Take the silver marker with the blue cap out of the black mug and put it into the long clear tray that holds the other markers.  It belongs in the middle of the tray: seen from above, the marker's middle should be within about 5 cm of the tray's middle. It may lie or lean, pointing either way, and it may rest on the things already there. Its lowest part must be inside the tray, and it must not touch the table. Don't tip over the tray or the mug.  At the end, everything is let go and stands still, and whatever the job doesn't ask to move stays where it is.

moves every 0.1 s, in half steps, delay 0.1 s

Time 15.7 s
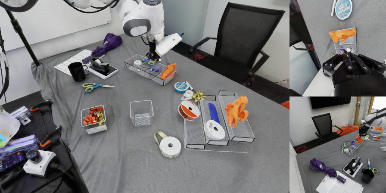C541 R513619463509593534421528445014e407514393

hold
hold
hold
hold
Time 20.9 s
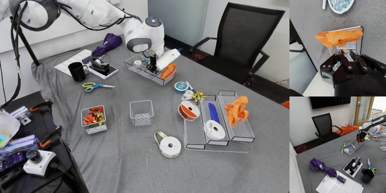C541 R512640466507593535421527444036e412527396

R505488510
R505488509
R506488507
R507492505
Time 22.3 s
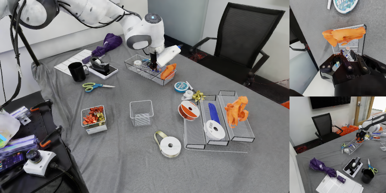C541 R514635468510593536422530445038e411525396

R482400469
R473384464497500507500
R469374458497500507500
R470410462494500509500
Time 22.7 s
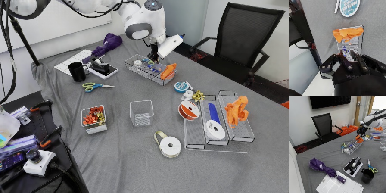C541 R515620467511592538423532445038e409518394

R470450467494500509500
R473488475493502508500
R476510478493502506500
R481514482493502506500
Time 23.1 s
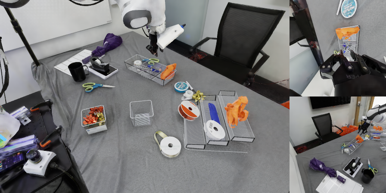C541 R514610464510592538423531444038e406510391

R485508483494502504500
R491502486497502503500
R493496491
R494494493
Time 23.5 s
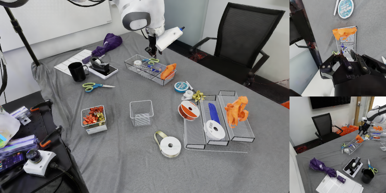C541 R512612463509593536422529444038e406510391

R497494497
hold
hold
hold
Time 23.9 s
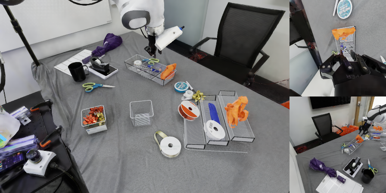C541 R512611462508593536422528444038e405509391

R501504503
hold
hold
hold
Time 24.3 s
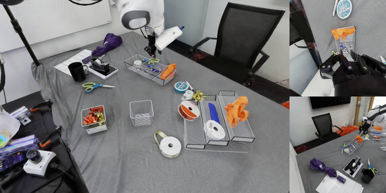C541 R511611462508593536422528444038e405509391

hold
hold
hold
hold
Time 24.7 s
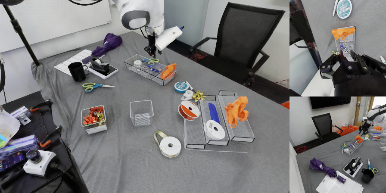C541 R511611462508593536422528444038e405509391

hold
hold
hold
hold
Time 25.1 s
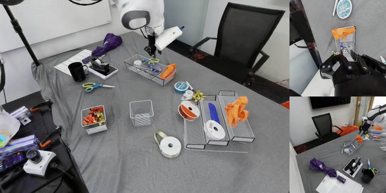C541 R511611462508593536422528444038e405509391

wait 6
R504500501
R504498501
R504498501
done
